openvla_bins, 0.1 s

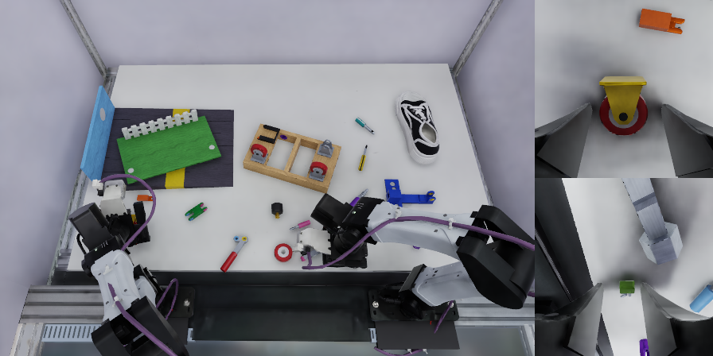R 209 196 962, -6 49 87, 4 -87 49, 40. L -356 128 1004, -9 -31 95, 99 -14 5, 74. Camera 955, -2 -48 -88

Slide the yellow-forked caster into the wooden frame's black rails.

128 128 128 128 128 128 118 128 128 128 128 128 128 219
